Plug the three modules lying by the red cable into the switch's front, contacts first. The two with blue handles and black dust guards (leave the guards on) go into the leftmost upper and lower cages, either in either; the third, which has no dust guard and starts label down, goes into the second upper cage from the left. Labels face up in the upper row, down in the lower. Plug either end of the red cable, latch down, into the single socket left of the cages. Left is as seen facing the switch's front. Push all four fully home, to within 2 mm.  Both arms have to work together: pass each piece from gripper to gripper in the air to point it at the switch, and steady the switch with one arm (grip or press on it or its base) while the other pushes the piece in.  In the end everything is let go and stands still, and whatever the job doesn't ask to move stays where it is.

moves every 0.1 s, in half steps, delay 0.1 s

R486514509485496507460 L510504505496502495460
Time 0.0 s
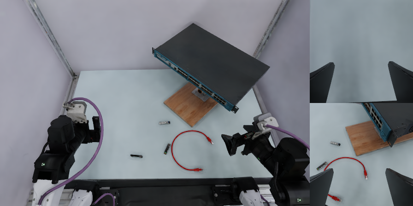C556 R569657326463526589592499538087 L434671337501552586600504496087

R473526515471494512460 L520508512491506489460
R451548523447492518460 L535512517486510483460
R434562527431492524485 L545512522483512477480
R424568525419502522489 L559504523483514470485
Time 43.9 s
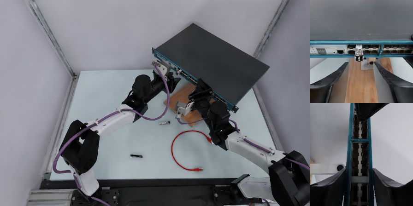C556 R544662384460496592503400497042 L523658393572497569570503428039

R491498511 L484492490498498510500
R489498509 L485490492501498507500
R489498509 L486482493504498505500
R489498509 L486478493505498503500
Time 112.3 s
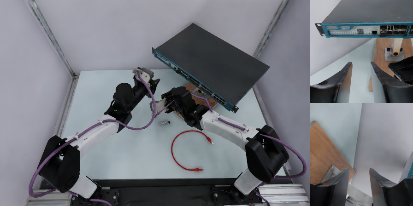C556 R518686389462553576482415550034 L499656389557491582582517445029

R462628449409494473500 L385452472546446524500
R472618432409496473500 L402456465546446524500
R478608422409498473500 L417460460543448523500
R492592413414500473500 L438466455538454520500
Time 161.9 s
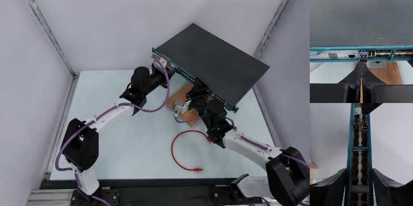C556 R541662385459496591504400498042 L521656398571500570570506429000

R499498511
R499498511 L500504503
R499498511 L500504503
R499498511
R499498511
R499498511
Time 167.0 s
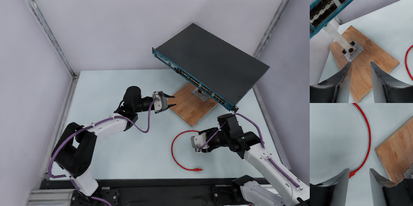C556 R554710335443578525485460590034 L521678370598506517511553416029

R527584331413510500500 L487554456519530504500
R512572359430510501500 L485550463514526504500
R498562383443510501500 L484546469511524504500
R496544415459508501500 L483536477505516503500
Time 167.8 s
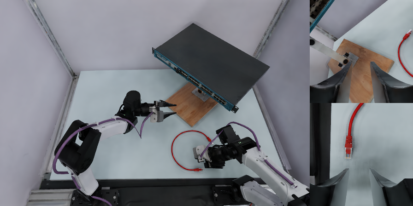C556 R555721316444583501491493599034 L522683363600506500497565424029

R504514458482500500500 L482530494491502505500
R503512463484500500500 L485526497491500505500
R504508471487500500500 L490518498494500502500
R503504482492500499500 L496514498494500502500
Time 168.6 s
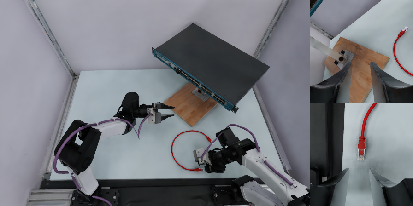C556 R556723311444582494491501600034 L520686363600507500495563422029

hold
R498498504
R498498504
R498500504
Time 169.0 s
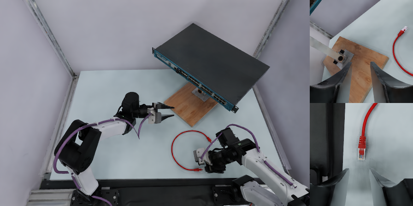C556 R556723311444582494491502600034 L520686363600508499495562422029

R498500504
R500500506
R500500506
R491512505503506500495
R485522504503510500495
R481530503503512500500
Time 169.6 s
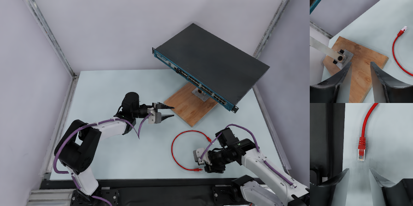C556 R555723311443582494491501600031 L520687363600508499495562422029

R485532504502514499500
R489526512504514499500
R494518515506514498500
R497518515505510496500
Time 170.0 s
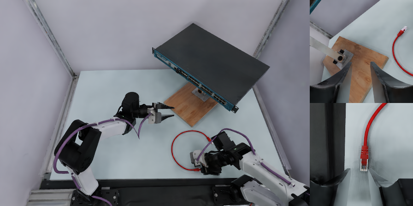C556 R551727309442581495495503600029 L520687363600508499495562422029

R498520513506508495500
R498524510506506495500
R498526507503504495500
R501520510505506496500
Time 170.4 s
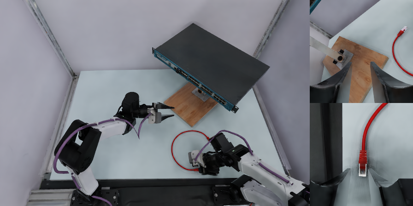C556 R550729309442581496496502600029 L520686363600508499495562422029

R503512513505506496500
R506510510506504495500
R508506509506504495500
R508508509506502495500
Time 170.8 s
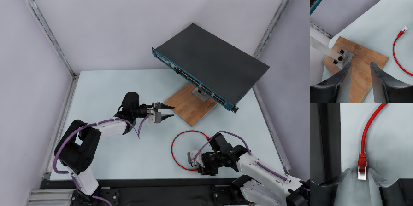C556 R549730310442581496497503600029 L520686363600508499495562422029

R509506508506502495500
R508506506505502496500
R505504503
R503502503
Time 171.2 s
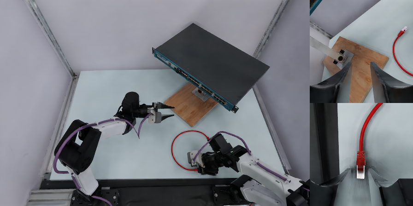C556 R550731310443582498498501600029 L520686363600508499495562422029

hold
hold
hold
hold
R500500500500500500471
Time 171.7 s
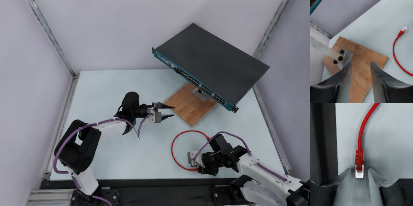C556 R550731311444583499498500600029 L520686363600508499495562422029

R499500498500500500471
R499500498500500500481
R500500500500500500489
R500500500500500500489
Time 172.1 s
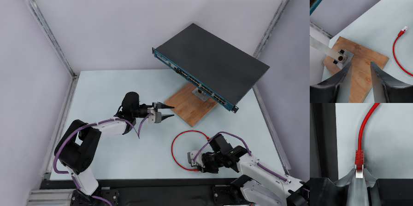C556 R550731311444583499498500600011 L520686363600508500495562422029

R500500500500500500489
R500488500
R500476500
R495450507501500502490 L502494493
R492426515503500503490 L502488487500504500500
R473400546516502513490 L503482479500506500500
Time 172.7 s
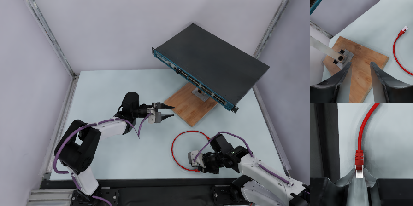C556 R550727311443582500498499600011 L520686363600508500495562422029

R463390568525502521490 L504474471500508500500
R454392597539504530490 L506466464502510499500
R443394619548504538490 L505456456503514497500
R438388634556502544490 L505452454503514495500
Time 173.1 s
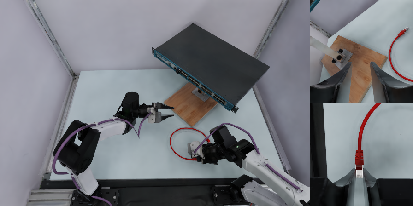C556 R546714322436576513502484599011 L519685362600508500495561421029

R433376643564498548490 L507456449502516496500
R436366644564494548490 L509460448502516496500
R438360637566492547490 L507464447500518497500
R445364620562488542490 L506468448500516497500
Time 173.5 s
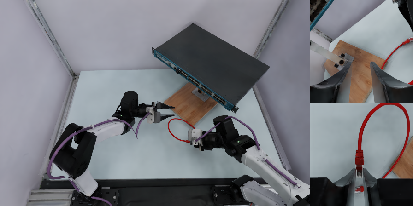C556 R539703340425558531510464593011 L520681359600506497493562422029

R450370605559486536490 L506470448499516498500
R459382587553486531490 L505472451499516498500
R466392574549486527490 L504476452499516498500
R474412553538488520490 L504482458500514500500
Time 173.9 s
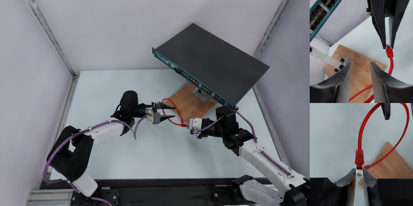C556 R534694350418543537513451586011 L520678356600506494491563422030

R481430537530490514490 L503484463500512500500
R487442524523492509490 L504486468500510500500
R491450521519494507490 L503486469500510500500
R493454519518494506490 L504486471502508499500
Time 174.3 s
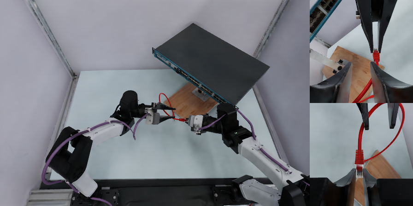C556 R533690354415536538514445583011 L520678355600506492490562422030

R493456519518496506490 L504484471502508499500
R494462518517496504490 L504486473502508499500
R495478510510498502490 L500494482
R498492504 L499506493
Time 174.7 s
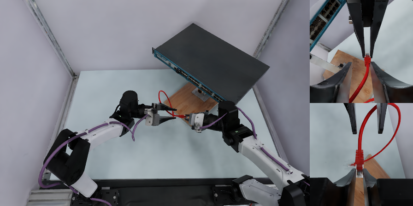C556 R532685356414532539514440579011 L521675352599505489488563423030

L499512498
R502504499 L500512500
R502504499 L498510501
R502504499 L500510503
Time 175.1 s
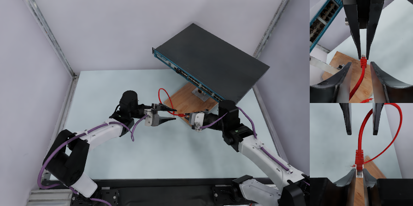C556 R531684356413531539513439578011 L521675351599505488487563423030

R502504499 L498510501
L500510500
L500508503
L500504503
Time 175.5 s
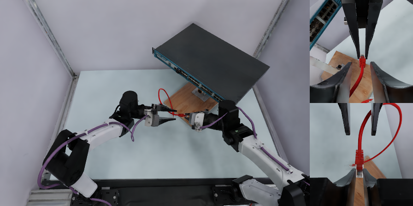C556 R531684356413531539513439578011 L520675351599506488487562423030

L501502504
L501502504
L501502504
hold
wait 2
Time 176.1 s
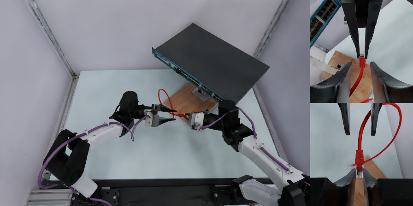C556 R532684356413531539513439578011 L520676351599506488487562422030

hold
hold
hold
hold
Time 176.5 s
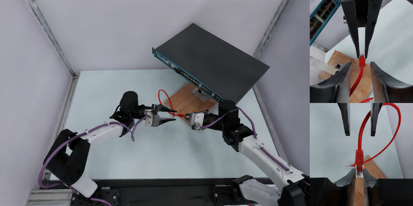C556 R532685356413531539513440579011 L520676351599506488487562422030

hold
L515508506501498502500
L530518511503496503500
L530518511503496503500
L533516511504494505500
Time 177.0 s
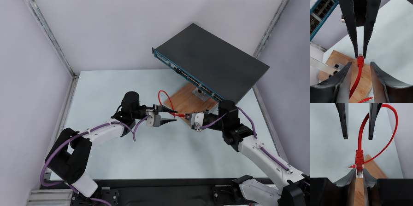C556 R532685356414532540514440579011 L523679352599507488486561422030

R497496500 L529512512505494503500
R497494500 L532512513505494503500
R497494500 L527516511504496505500
R497494500 L520516512
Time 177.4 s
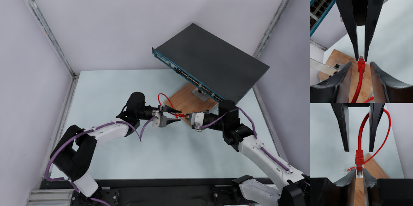C556 R532685356414533540514440579011 L526680353599508490487562423030

R496494498 L515516511
R496494498 L510516512
R497494500 L511516509
R497494500 L511514509
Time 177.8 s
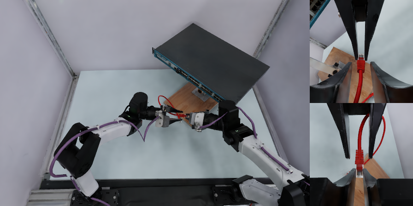C556 R532685356414533540514440579011 L528683355599510491487562422030

R497494500 L512508508
R496494498 L510502505
R496494498 L507498502
R496496498 L507496499
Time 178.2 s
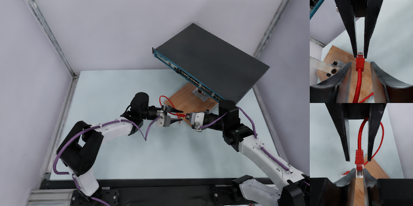C556 R533685356414533540514440579011 L529685356599511492487561422030

R496496498 L507496499
R496494498 L507496499
R496496498 L506498498
R496496498 L505498496
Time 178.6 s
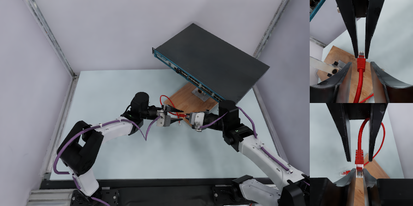C556 R533685356414533540514440579011 L529685356599510492487562422030

R496496498 L503500497
R496496498 L505500496
R496496498 L503500495
R496498498 L502502496
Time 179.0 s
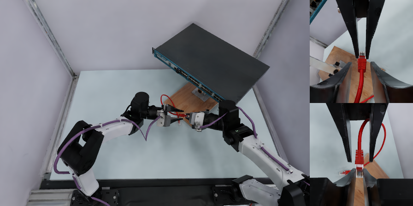C556 R532685357414532540514440578011 L529684357599510492488563423030

R496498498 L502502496
L503502495
L503502495
L502502496
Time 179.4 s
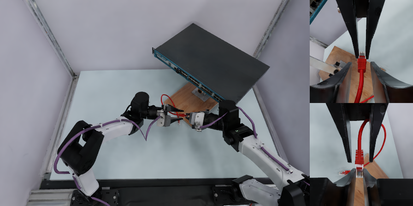C556 R532685357414532540514440578011 L529684357599510492488563423030

L502502496
L502502496
L502502496
L502502496
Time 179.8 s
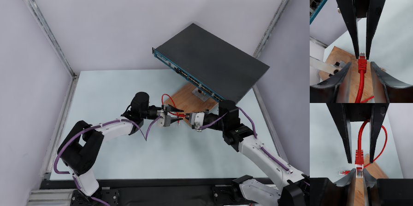C556 R532685356414532540514440578011 L529684357599510492488563423030

L502502496497500500470
L500502497497500500470
L500502497497500500476
L499500498500500500488
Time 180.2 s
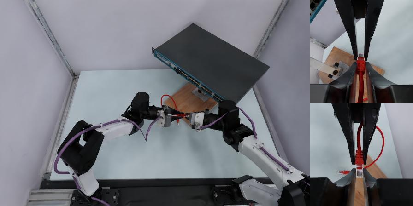C556 R532684357414531540514439578011 L529685356599510492487563423013

L499500498500500500488
L499500498500500500488
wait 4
R502502499500500500520
R502502499500500500520
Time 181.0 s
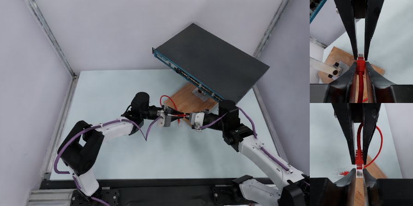C556 R532684357414531540514439578011 L529685356599510492487563423013

R502502499500500500518
R510512502495504497500 L494500508
R508512501495504497500 L494498508
R508512501495504497500 L494498508
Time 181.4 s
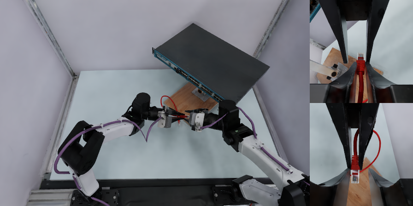C556 R531683356413529539513438577030 L530685355599510490486562423013

R508512501495504497500 L494498508
R528506492495504497500 L494498508
R547500484495504497500 L494498508
R548490480505502490510 L485488523492490499490
R543484479518500484510 L478478539483482501490
R499484498538502473540 L463460565470470502490
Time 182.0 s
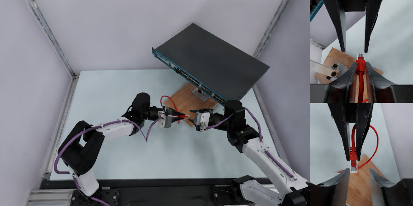C556 R536681355413529541515437576036 L530685355599510491487561422013

R466482518552506466536 L453442587462460501490
R455472559564524464527 L444414607453450498490
R468456598575544468500 L438398615448444494490
R504442641579568472500 L431392611445440491490
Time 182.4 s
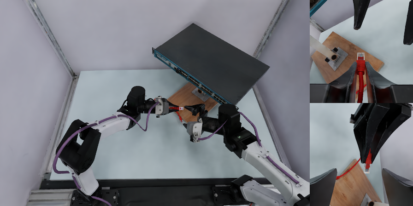C556 R527678354415529545503419558075 L523680369599512508502541409013

R531426663580582477500 L425394606446440488490
R535410646580584482500 L424402593450442487490
R531396623579580485500 L423408586454444486490
R528398592573570488500 L438418576464450486490
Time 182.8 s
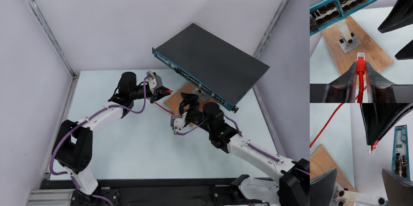C556 R525675371433521571505406533075 L514671382595513528525520405013

R535402575566564488500 L453420571473454486490
R555420568552554493500 L478432563482466489490
R569434562536542496500 L497444558491474492490
R560450543524530498500 L499468545496482495490
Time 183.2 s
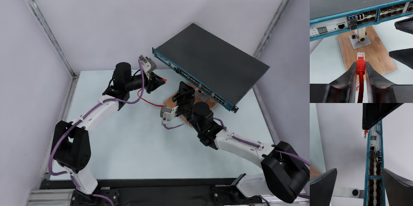C556 R525667381449504586504400507075 L509662391590512543543505410013

R550460531517522499500 L497488531496486498490
R531474518512516498500 L494492518499490498490
R520482512507514499500 L496480514502492499490
R520486512506514498500 L495476512504494499490
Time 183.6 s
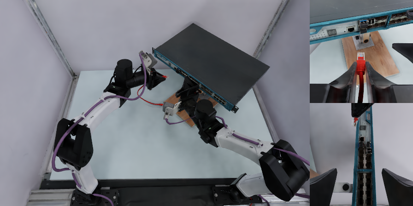C556 R530663385455498589505400500075 L510662394588514546547501412013

R520488512506514498500 L495476512504494499490
R518488511504512499500 L496476511506496498490
R515494508503510500500 L499482508504496499490
R510498505 L500490506
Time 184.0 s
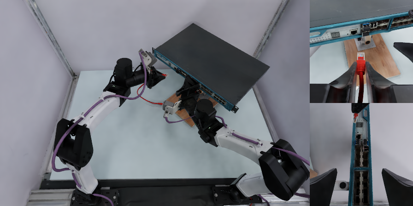C556 R531662386458497591504400498075 L509660395587513548548502412013

R504500502 L500494503
hold
hold
hold
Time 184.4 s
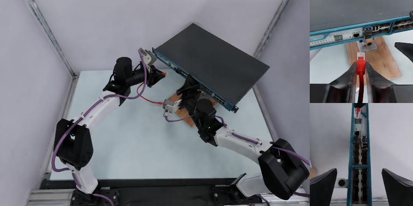C556 R532662386460496592504400497075 L509659396586512549549503413013

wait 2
R509500511500498500495 L507504505500500497490
R518500519502498499495 L512502508502500496490
R518500519 L513502510
R514500517 L513496512505500493490
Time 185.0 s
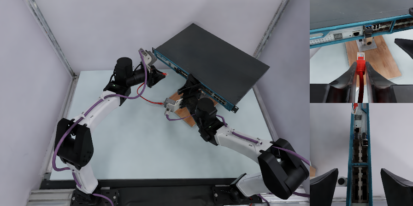C556 R535662388462496593504400497071 L509661396586513549549501413013

R503496513502492499500 L515484511509500492490
R500496513502492499500 L516478510511502491490
R502496512502492499500 L518476509511502491490
R501498507502492499500 L517476504509502492490
